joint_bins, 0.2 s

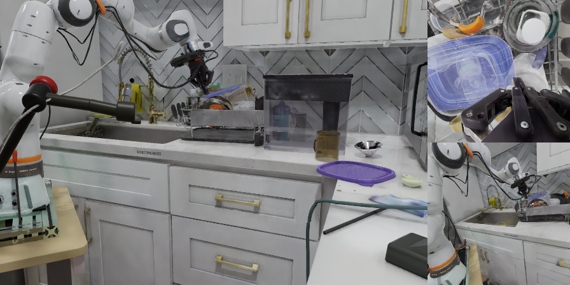R joints 9 17 5 -90 -14 122 -12, 708 128 184, 29 -12 -95, -49 84 -25, 3. Camera 41 -1202 252, 46 87 -19, 88 -47 0

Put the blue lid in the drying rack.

128 128 128 127 128 129 128 1
